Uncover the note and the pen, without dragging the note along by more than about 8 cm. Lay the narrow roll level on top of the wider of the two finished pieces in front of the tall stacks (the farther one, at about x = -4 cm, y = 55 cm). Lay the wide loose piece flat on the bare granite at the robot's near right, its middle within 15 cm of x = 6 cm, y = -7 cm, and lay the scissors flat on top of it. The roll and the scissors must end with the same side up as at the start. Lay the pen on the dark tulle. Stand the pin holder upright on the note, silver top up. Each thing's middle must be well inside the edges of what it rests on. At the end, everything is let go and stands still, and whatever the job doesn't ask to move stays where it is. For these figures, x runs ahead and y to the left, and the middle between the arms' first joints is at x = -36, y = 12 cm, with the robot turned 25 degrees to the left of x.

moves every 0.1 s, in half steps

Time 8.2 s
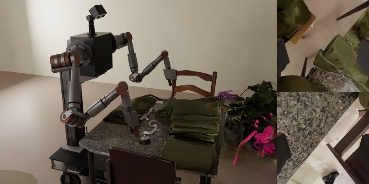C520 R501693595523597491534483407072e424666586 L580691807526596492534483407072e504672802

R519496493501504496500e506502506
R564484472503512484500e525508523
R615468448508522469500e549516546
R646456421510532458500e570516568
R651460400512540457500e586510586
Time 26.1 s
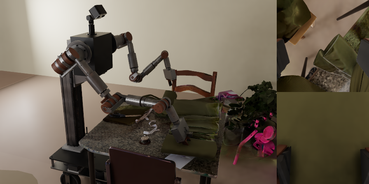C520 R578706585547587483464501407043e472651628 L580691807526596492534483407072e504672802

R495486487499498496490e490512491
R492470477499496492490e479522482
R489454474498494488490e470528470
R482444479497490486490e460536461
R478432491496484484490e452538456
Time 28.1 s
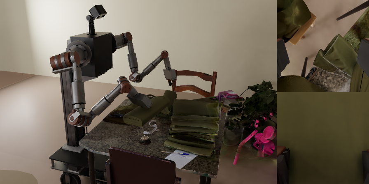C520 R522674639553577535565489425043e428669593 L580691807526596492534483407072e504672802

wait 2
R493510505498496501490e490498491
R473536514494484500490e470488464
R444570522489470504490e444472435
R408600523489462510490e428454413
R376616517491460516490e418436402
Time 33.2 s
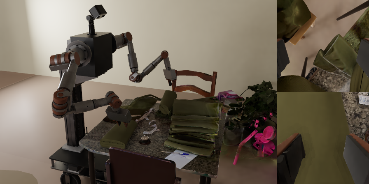C520 R483702641522587544590499456042e408639560 L580691807526596492534483407072e504672802

R599510451494526496500e531522516
R620512437494532496500e540526522
R635510426494540494500e548528527
R643508414494546496500e558528532
R644506411497546499500e569526539
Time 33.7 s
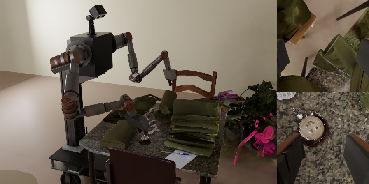C520 R517706621538588528568493427042e421646567 L580691807526596492534483407072e504672802

R643504412498550501500e580522543
R636502412499552503500e585516548
R624500421501550504500e589510553
R608502433503550508500e590502555
R592506448504548511500e591492558
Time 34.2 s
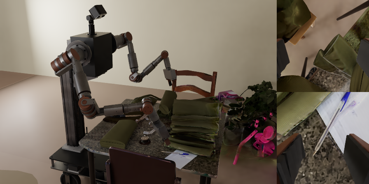C520 R550708598541591507526496403042e443648580 L580691807526596492534483407072e504672802

R575506460504544511500e586484556
R561506480505540513500e583478557
R549506493505536515500e579472559
R535504502503530514500e569470554
R528500513503524514500e561468550
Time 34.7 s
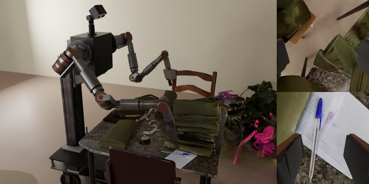C520 R562711594530595499493501400042e462643593 L580691807526596492534483407072e504672802

R519500517502520512500e550468544
R512498517502516510500e541472536
R507498514501510508500e529480526
R503498509499506504500e516488515
R503496503e506496504
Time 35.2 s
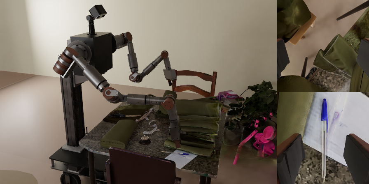C520 R564711597521598497480501402042e472637602 L580691807526596492534483407072e504672802

hold
hold
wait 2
R498512501500500500495
R496524501500500500495
R496528499500500500492
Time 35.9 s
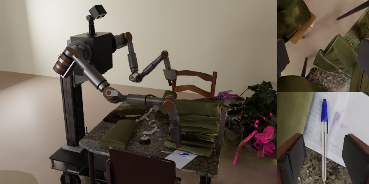C520 R565712597521598496479501402039e472637602 L580691807526596492534483407072e504672802

R496528499500500500492
R496524499500500500494
R496522499
R496526499
R496526499
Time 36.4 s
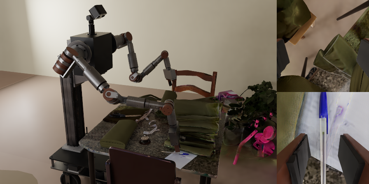C520 R564720597522598496479501402031e471639604 L580691807526596492534483407072e504672802

R496524499
R496520501
R496516501
R498512501
R500510500
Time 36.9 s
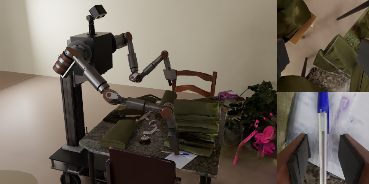C520 R563724597521598496479501402030e471640605 L580691807526596492534483407072e504672802

R500504500500500500495
R500500500500500500495
R500500500500500500492
R500500500500500500492
R500500500500500500492
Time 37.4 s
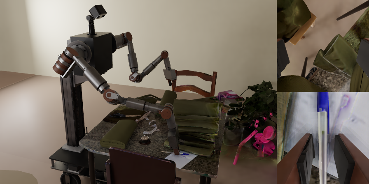C520 R563725597521598496479501402020e471641605 L580691807526596492534483407072e504672802

R500500500500500500492
R500500500500500500493
R499500498500500500494
R500500500500500500495
R500500500500500500495
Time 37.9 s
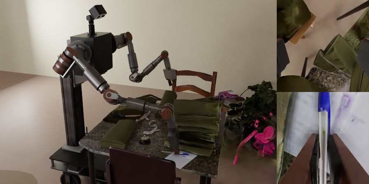C520 R563725597521598496479501402009e471641605 L580691807526596492534483407072e504672802

R500500500500500500495
R500500500500500500495
R500500500500500500495
R500500500500500500506
R500488500
R500476500
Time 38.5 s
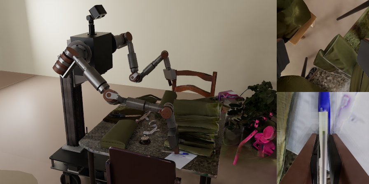C520 R563724597521598496480501402009e471641605 L580691807526596492534483407072e504672802

R501472497
R501472497
R500472500
R500484500
hold
